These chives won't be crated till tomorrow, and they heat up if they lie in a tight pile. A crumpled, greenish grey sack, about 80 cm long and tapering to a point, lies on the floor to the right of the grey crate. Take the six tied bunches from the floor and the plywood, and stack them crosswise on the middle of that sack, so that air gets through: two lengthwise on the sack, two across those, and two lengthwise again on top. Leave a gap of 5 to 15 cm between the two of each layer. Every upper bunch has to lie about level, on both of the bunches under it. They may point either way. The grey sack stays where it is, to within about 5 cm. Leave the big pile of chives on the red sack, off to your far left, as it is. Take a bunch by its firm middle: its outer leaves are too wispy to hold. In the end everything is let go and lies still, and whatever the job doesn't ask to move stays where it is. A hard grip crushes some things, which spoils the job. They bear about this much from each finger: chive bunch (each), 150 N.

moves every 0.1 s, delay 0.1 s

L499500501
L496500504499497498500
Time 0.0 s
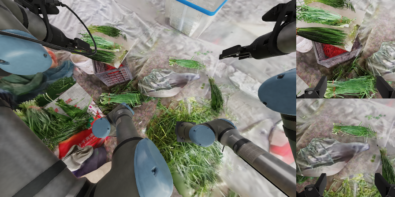C573 R595585327502589546600500496088 L416584339503588547600500493087

L491500510498494496500
L485501516496490494500
L481502522495487493500
L476504527494484492500
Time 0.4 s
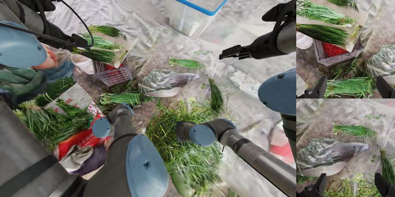C573 R595585327502589546600500496088 L412584343503590544600495502087

L473507532493481492500
L470511536492480491500
L469515541491478491500
L467519545490476491500
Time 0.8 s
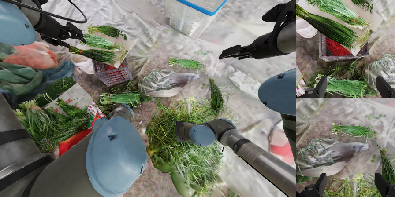C573 R595585327502589546600500496088 L404586353503592538597487523087

L467525548490474492500
L467530550490474492500
L469536550490474493500
L471540551489474494500
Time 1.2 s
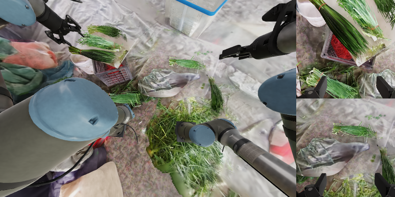C573 R595585327502589546600500496088 L392595369503596527583482553087

L473545550489473496500
L475548549490474496500
L479550545490476498500
L482550542491478498500
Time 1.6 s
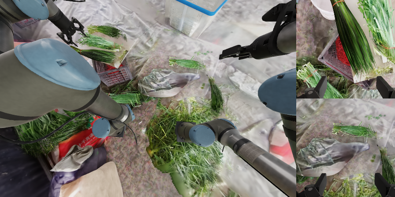C573 R595585327502589546600500496088 L382612389503599514556487582087

L485549538492479500500
L488546533493481500500
L491541528494484501500
L493535522495488500500
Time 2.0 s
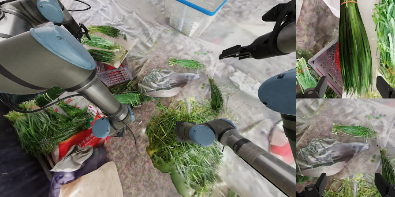C573 R595585327502589546600500496088 L377629402501600504534496594087

L495527516496491500500
L497516510498494500500
L499508504499497500500
L500503501
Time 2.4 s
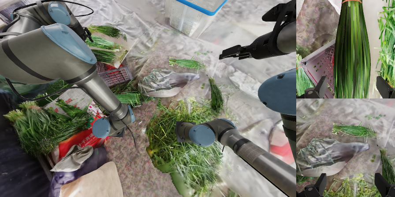C573 R595585327502589546600500496088 L375638408500600500523500597087

hold
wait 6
L498505502
L496511503
L495515503
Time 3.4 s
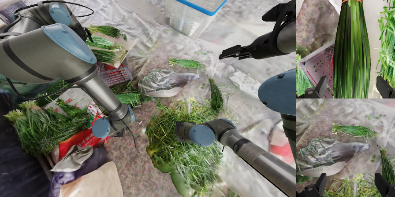C573 R595585327502589546600500496088 L375639408500600500523500597087

L494516502
L494516502
L494516503499500501500
L495514502
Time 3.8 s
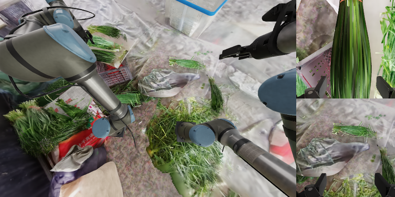C573 R595585327502589546600500496088 L373645409500600500523500597087

L495514502
L495514502
L494516501
L494516500
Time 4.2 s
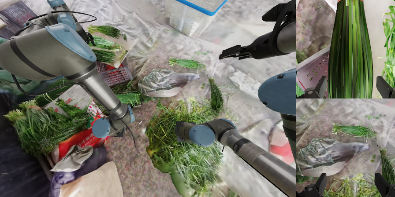C573 R595585327502589546600500496088 L372650410500600499523501597087

L494516500
L495515500
L495514500
L497509500
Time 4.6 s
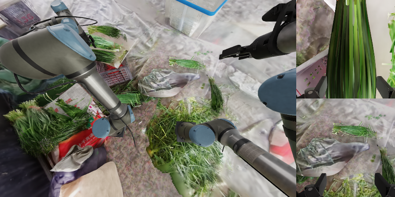C573 R595585327502589546600500496088 L370655411500600499523501597087

L497508500
L496508500
L496510500
L496509499
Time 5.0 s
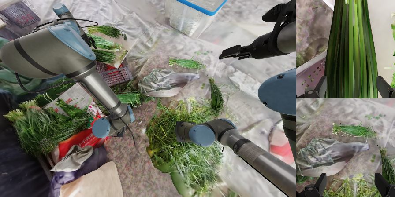C573 R595585327502589546600500496088 L369658411500600499523501597087

L497508499
L497507499
L497507500
L497506500
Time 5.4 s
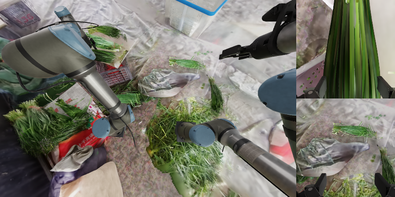C573 R595585327502589546600500496088 L368661411500600499523501597087

L497506499
L497505499
L498505499
L498504500
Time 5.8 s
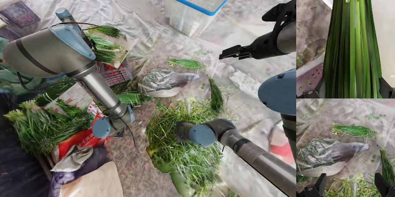C573 R595585327502589546600500496088 L368663411500600499523501597087

L498504499
L498503499
L498503499
L498503499
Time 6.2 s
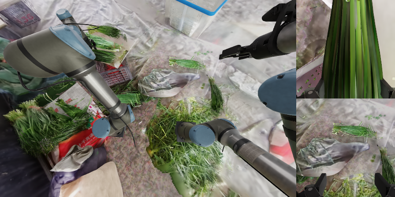C573 R595585327502589546600500496088 L368664411500600499523501597087

L498503499
L498503499
L498503500
L498504499
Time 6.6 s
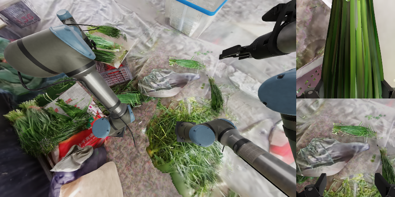C573 R595585327502589546600500496088 L367665411500600499523501597087

L497503499
L497503499
L498503500
L498502500
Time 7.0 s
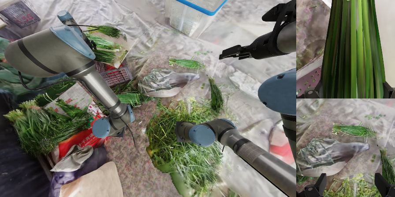C573 R595585327502589546600500496088 L367666411500600499523501597087

hold
hold
hold
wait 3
L500497500500500499460
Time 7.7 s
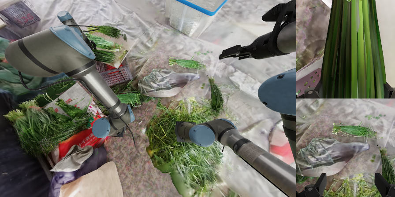C573 R595585327502589546600500496088 L367666411500600499523501597087

L500495500501500499460
L500494500501500499460
L500495499500500500460
L500494499500500500460
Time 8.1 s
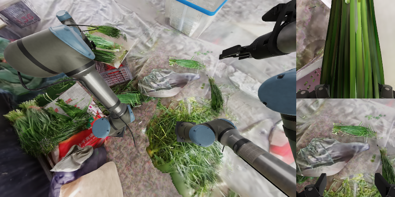C573 R595585327502589546600500496088 L367665411501600500523500597067

L500493499500500500460
L501473500500500500460
L503452500
L510436500501504500490
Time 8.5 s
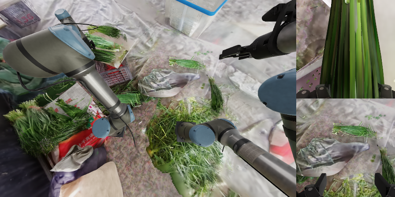C573 R595585327502589546600500496088 L367661411501600499523501597066

L519439499501508500490
L530443498501513500490
L535446498500515501490
L539448497500516501490
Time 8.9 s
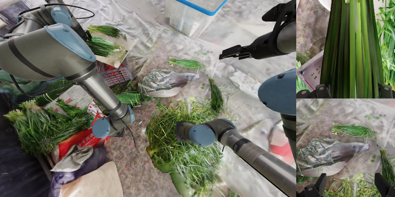C573 R595585327502589546600500496088 L373640410501600499533500594066

L539449497501516500490
L539449497501516500490
L539448497501516500490
L539448497500516500490
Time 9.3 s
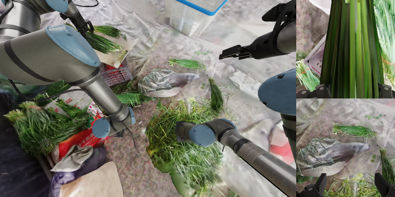C573 R595585327502589546600500496088 L385625409501600499549500587066

L539449496501516500490
L540449496501517500490
L540449496501517500490
L526465498500511500490
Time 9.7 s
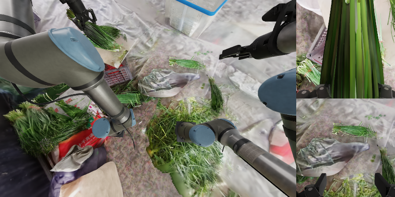C573 R595585327502589546600500496088 L399608408501600499565500576066

L511484499500504500490
L501498499
hold
hold
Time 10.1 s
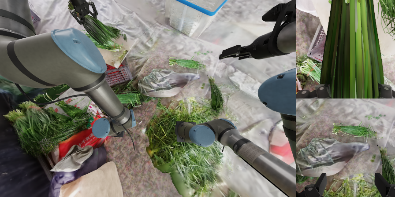C573 R595585327502589546600500496088 L405600407501600499572500569066

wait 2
L503501502501502500490
L511508508501507500490
L524519517501514500490
L540531525500521500490
L553544530500527500490
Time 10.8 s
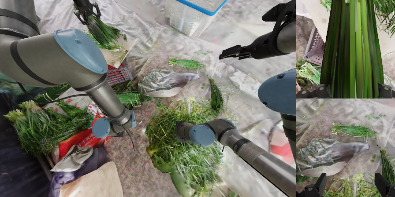C573 R595585327502589546600500496088 L410603411501600500579499561066

L567554533500533500490
L579563533500538500490
L592570530500543500490
L602577524500546501490
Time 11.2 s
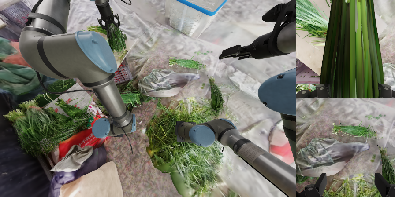C573 R595585327502589546600500496088 L435623422501600500597499524066

L611582516500548501490
L617586506500550500490
L620588495500551500490
L620588483500551500490
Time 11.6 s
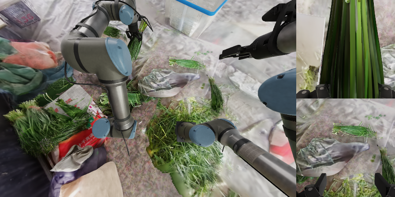C573 R595585327502589546600500496088 L475651427501600501593500464066

L618587473500550501490
L611584463499548501490
L602580457500545501490
L592574452500542500490
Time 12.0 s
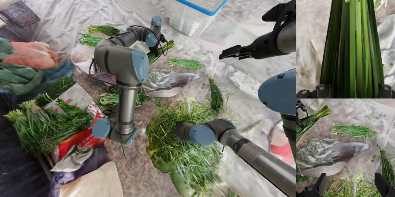C573 R595585327502589546600500496088 L516681417500600500555500417065

L580567451500538500490
L566557453499532501490
L552547459500526501490
L537535468500519501490
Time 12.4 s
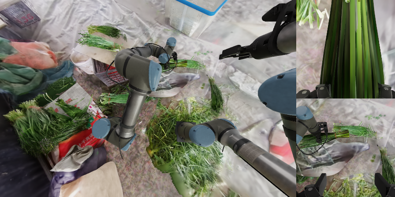C573 R595585327502589546600500496088 L544704400500600500513500401065

L522523479500512500490
L509511491500505500490
L502504497
hold
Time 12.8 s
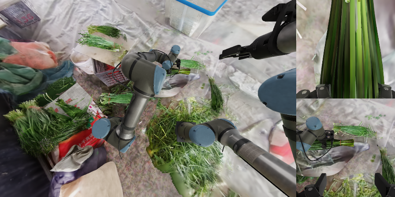C573 R595585327502589546600500496088 L551711393500600500499500400065

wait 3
L501505500
L501509500
L501512500
L500510500
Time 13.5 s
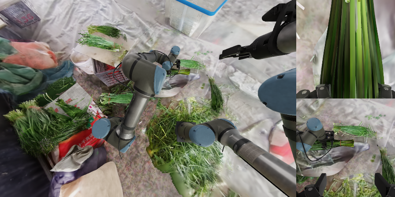C573 R595585327502589546600500496088 L552713393500600500499500400065

L500509500
L500508500
L500508499
L500507500
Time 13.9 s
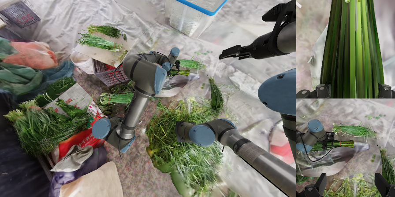C573 R595585327502589546600500496088 L552716393500600501499501400065

L500506500499501500490
L500507500
L500505500
L499505500
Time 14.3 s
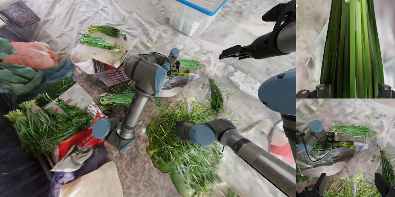C573 R595585327502589546600500496088 L552718392500600500498500400065

L500504501
L499504500
L499504500
L500503501
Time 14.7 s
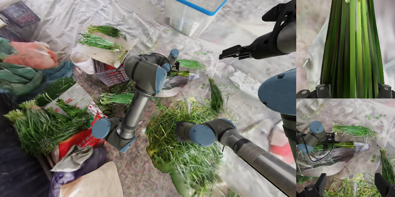C573 R595585327502589546600500496088 L552720392500600500498500400065

L500504501
L500504501
L499503500
L499503500
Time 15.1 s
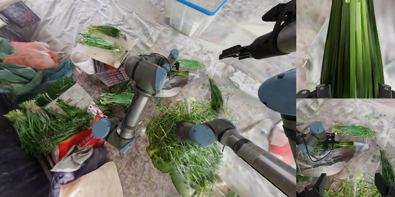C573 R595585327502589546600500496088 L552721392500600500498500400065

L499504500
L499504500
L499505500
L499504500
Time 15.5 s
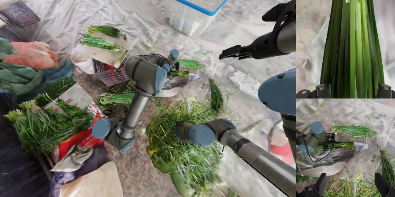C573 R595585327502589546600500496088 L552721392500600500498500400065

L499504500
L499502500
L499502500
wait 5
L499501500500499501522
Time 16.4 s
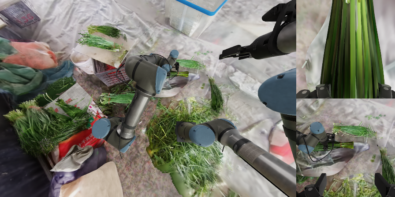C573 R595585327502589546600500496088 L552722393500600500498500400065

L499501500500499501522
L499500500500499501522
L500500499500500500515
L499477498
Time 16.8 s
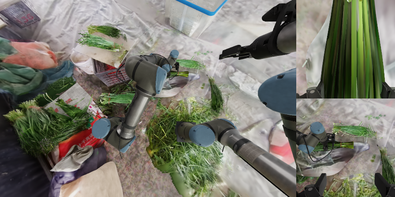C573 R595585327502589546600500496088 L552722393499600500499500400085

L498455498
L494437490
L491439484
L487443473
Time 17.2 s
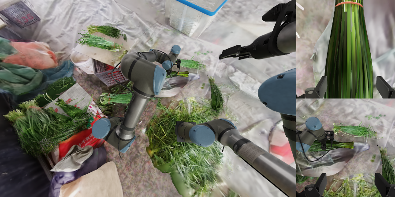C573 R595585327502589546600500496088 L550708390499600500498500400087

L486446469
L485447465
L484448465
L484448465
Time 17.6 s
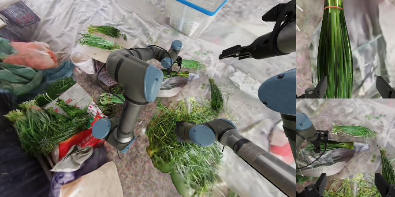C573 R595585327502589546600500496088 L545689379499600500498500400087

L484448464
L484448464
L484448464
L484449464
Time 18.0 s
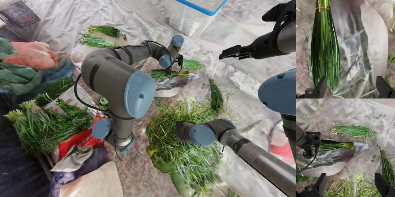C573 R595585327502589546600500496088 L539671367499600500498500400087

L484449464
L484449464
L484448465
L490466477
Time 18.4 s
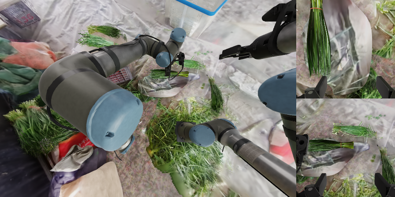C573 R595585327502589546600500496088 L533653354499600500498500400087

L496485490
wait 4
L495502503
L480511510
L456525521500499500500
